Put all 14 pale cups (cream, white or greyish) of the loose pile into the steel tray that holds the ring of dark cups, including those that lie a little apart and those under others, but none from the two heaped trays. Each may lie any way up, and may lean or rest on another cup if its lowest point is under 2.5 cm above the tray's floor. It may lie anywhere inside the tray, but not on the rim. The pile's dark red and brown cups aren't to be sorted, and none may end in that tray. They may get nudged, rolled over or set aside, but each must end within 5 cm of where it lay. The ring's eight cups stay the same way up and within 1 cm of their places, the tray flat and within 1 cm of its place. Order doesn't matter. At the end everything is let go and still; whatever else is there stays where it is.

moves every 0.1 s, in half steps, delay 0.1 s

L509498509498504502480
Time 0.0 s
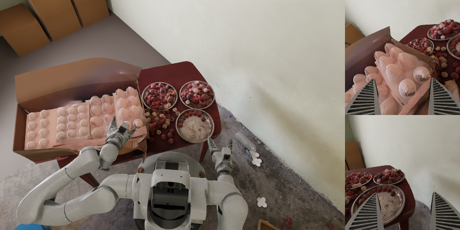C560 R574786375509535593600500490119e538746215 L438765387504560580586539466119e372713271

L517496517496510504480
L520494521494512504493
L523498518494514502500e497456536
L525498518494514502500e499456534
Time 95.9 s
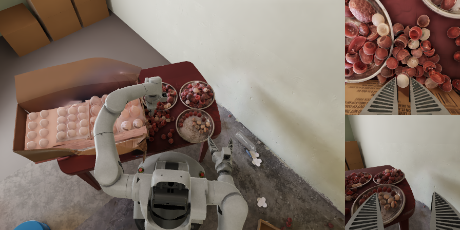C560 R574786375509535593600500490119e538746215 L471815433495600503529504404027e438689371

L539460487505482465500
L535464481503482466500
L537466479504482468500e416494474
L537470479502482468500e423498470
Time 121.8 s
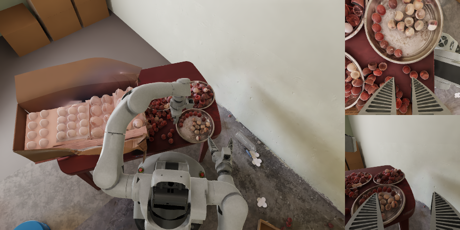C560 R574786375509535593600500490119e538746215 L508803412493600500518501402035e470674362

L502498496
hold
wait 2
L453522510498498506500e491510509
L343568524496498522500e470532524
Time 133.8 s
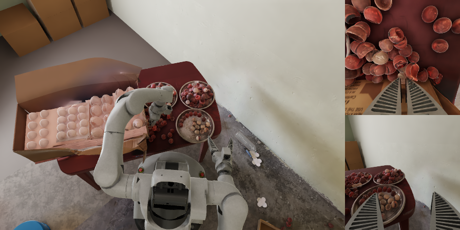C560 R574786375509535593600500490119e538746215 L468825414473596492519497402010e465687368

L502504506
L502504504
L504504500
L506502498502500498508
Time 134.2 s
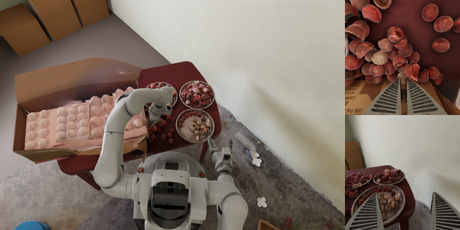C560 R574786375509535593600500490119e538746215 L468826414473596493519498402010e464687368

L504500500502500498508
L504498504502500500505
L506498506504500500510
L506498504504500500509
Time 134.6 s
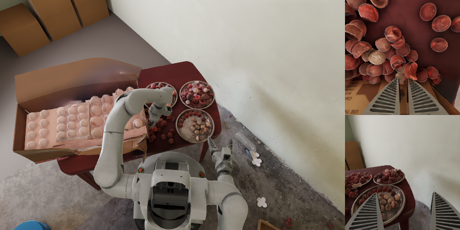C560 R574786375509535593600500490119e538746215 L468826413473596493519498402021e464686368

L504496504502500500512
L505496508502500500508
L504496506
L504496504
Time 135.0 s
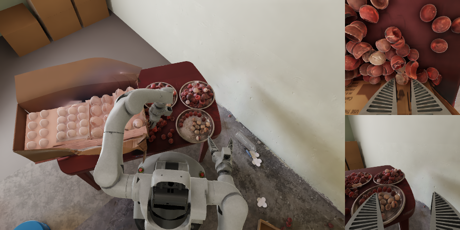C560 R574786375509535593600500490119e538746215 L468826413473596493519498402031e464686368

L502498504
L502498502
hold
hold
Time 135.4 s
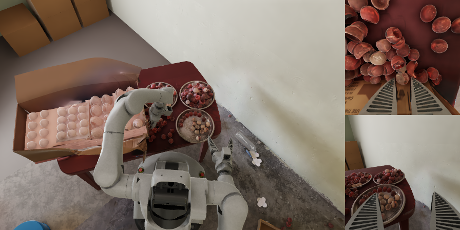C560 R574786375509535593600500490119e538746215 L468826413473596493519498402031e464686368

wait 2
L500504500
L498508500
L500508496500500498495
L501508492500500498495
L503506490500500500494
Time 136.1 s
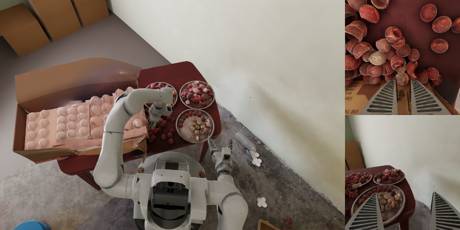C560 R574786375509535593600500490119e538746215 L468826413473596494519499402028e463686368

L501502490500500500494
L502502494500500500494
L500500496500500500494
L502500494500500500494
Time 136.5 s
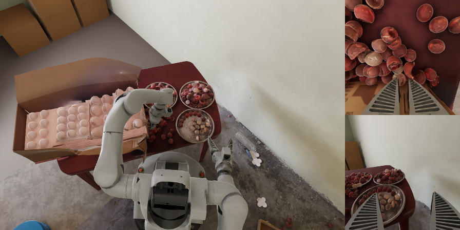C560 R574786375509535593600500490119e538746215 L468827411473596493519498402018e463686368

L502500496500500500494
L500500500500500500495
hold
L500498502502500500508
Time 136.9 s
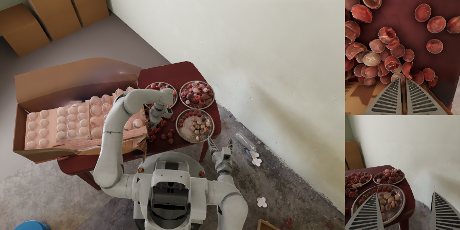C560 R574786375509535593600500490119e538746215 L469827410474596493519498402009e463686368

L500498506502500500509
L499498508500500500505e512498495
L498498506e512498495
L506498500498500498510
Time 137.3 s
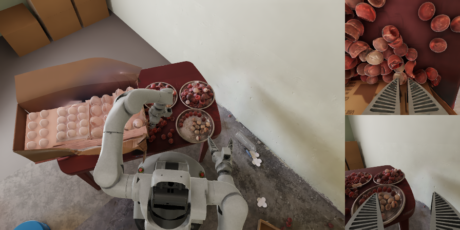C560 R574786375509535593600500490119e538746215 L468827412473596494519500402016e463685368

L504500498498500498510
L500500500498500500505
L498500502
hold
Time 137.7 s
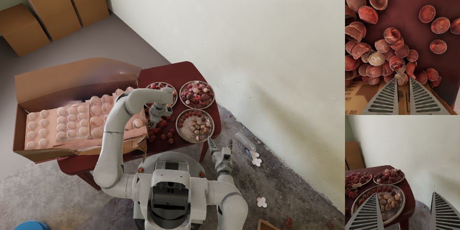C560 R574786375509535593600500490119e538746215 L468826413474596494519499402025e464685368

L500504498498500500507
L498504498498500500507
L498504500
hold
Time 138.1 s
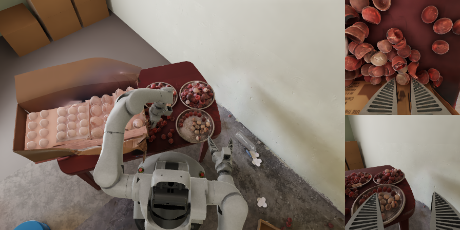C560 R574786375509535593600500490119e538746215 L468826414473596494520500402030e465686368

L498502496
L498502494
L498502494
L498502494
L498502496
L500502496
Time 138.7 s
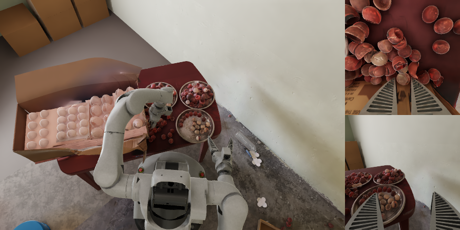C560 R574786375509535593600500490119e538746215 L468826414473596494519499402031e465686368

hold
hold
L500504498
L500506500
L500506502
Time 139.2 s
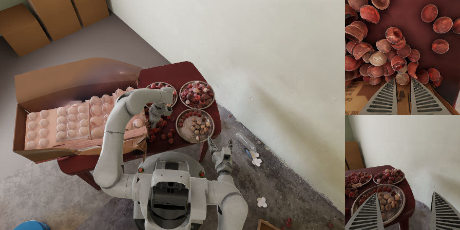C560 R574786375509535593600500490119e538746215 L468827414473596493519499402031e465686368

L500506500
L498506500
L498506502
L498506502
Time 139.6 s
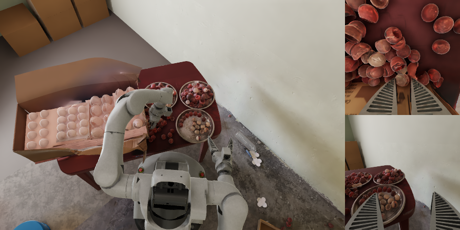C560 R574786375509535593600500490119e538746215 L468828413473596493519498402031e465687368

L498506502
L498506502
L498508502
L500506502
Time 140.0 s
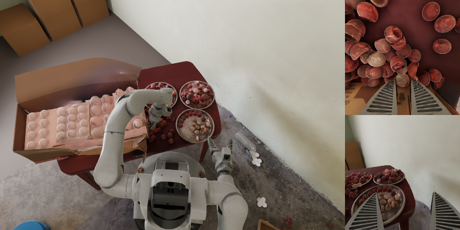C560 R574786375509535593600500490119e538746215 L468829413473596493519498402031e465688368

L500506504
L498508504
L498508504
L498508504
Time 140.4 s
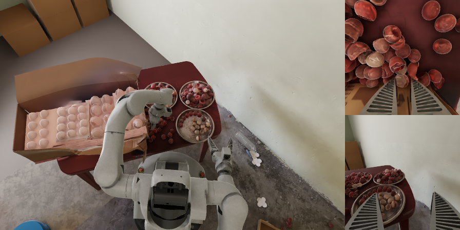C560 R574786375509535593600500490119e538746215 L467830413473596492520498402031e465689368

L500500500500500500500
L500500500
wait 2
L500500504
L498500506
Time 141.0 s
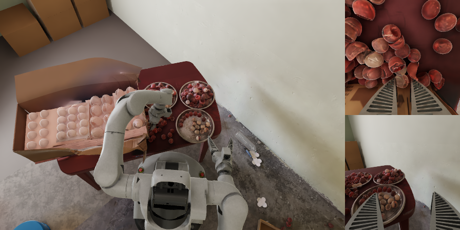C560 R574786375509535593600500490119e538746215 L467830413473596492520498402031e465689368

L498500506502502500500
L498500504
L499498510502500500506
L499498516502500500506
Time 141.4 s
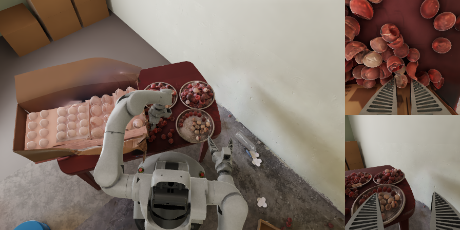C560 R574786375509535593600500490119e538746215 L467830412474596492519497402032e465689368

L499498514
L500500504
L500502502498500498500
hold
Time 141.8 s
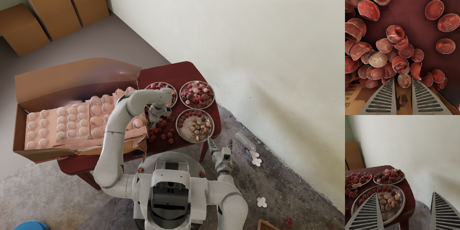C560 R574786375509535593600500490119e538746215 L467830414474596492519497402036e466690368

L498502500492500499500
L500502496488500499500
L506504498488500497500
L504504498486500497500
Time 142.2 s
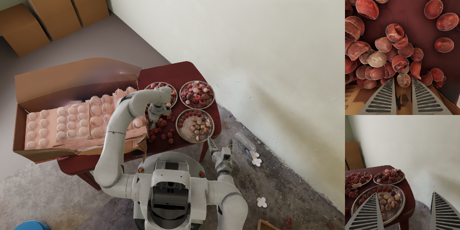C560 R574786375509535593600500490119e538746215 L467830414475596487520492402036e467693368

L502504498486502497500
L504506498486502495500
L504506498492500497500
L502504500
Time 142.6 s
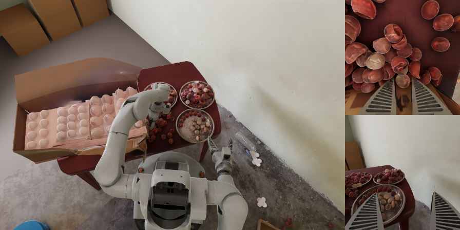C560 R574786375509535593600500490119e538746215 L467831414477595478519482403036e469699368

hold
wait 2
L500502502
hold
L498502500498500500495
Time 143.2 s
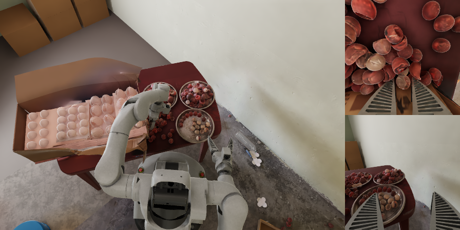C560 R574786375509535593600500490119e538746215 L467831414477595477519482404036e470701368

L498500500500500500495
L502500500500500500494
L502498504502500500494
L502500504502500500494
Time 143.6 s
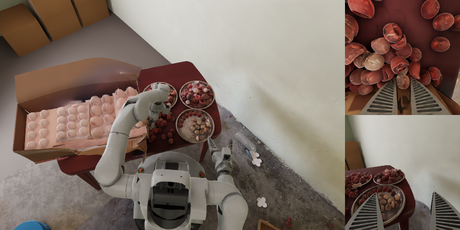C560 R574786375509535593600500490119e538746215 L467831413477594477519481404028e470701368

L502500504502500500494
L502500504500500500495
L500502504500500500494
L500502498500500500494
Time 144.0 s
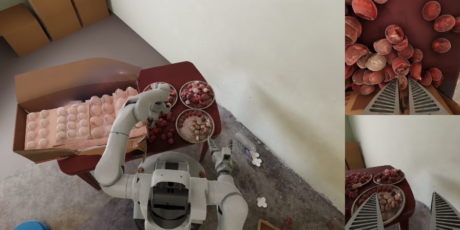C560 R574786375509535593600500490119e538746215 L467831414477595477519482404019e470701368

L498500496500500500495
hold
hold
hold
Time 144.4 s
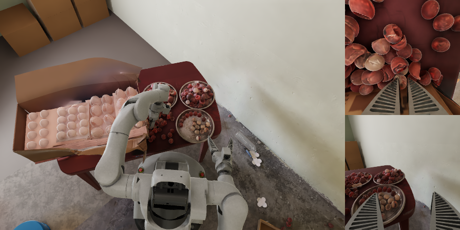C560 R574786375509535593600500490119e538746215 L467831414477595477518481404017e470701368

hold
L500498502500500500495
L502496502500500500507
L502494504
L502490502
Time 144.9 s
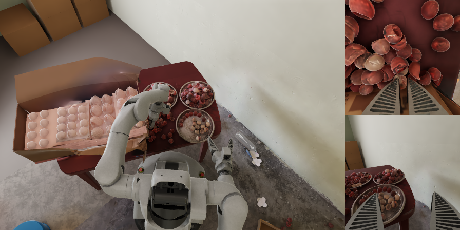C560 R574786375509535593600500490119e538746215 L467831414477595477518481403016e470700368

L502484500
L502482500
L510458499502498496500
L520438494503498490500
